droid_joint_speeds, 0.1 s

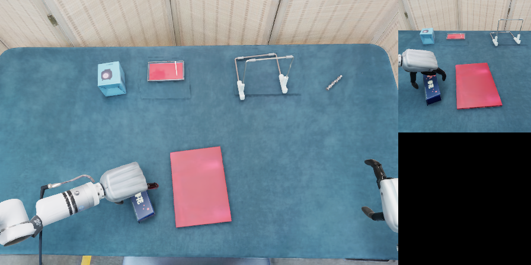R joints 6 -69 2 -88 -83 87 -16, 340 -434 178, 46 38 -80, 86 4 51, 104, tips -23 69 134, -35 161 135, -34 87 88, -48 86 75, -63 84 62. L joints -53 -84 10 -69 105 49 -20, 352 136 34, -24 -10 -97, 38 -93 0, 90, tips 13 79 131, 28 159 137, 35 91 91, 42 91 65, 60 93 55. Camera 209 -59 848, 38 2 -93, 0 -100 -3

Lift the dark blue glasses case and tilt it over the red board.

[0.00, 0.00, 0.00, 0.00, 0.00, 0.00, 0.00, 0.00, 0.000, 0.000, 0.000, 0.000, 0.000, 0.000, 0.000, 0.000, 0.000, 0.000, 0.000, 0.000, 0.000, 0.000, 0.000, 0.02, -0.03, 0.01, 0.03, 0.00, -0.01, -0.01, 0.54, -0.015, 0.117, -0.068, 0.014, -0.145, 0.013, 0.000, 0.000, 0.000, 0.000, 0.000, 0.000, 0.000, 0.000, 0.000]
